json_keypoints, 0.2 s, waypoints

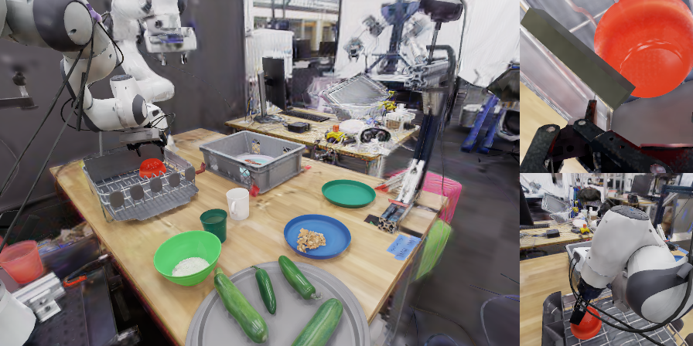R 452 593 122, 17 34 -92, -91 42 -1, 88. Camera 235 -523 502, 51 75 -43, 81 -58 -5
{"arm": {"points": [431.0, 551.7, 232.6, 501.0, 570.3, 122.7, 402.8, 615.8, 121.1]}}

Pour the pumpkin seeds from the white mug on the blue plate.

{"arm": {"points": [442.6, 498.2, 263.9, 510.3, 514.3, 152.1, 412.2, 560.3, 151.8]}}
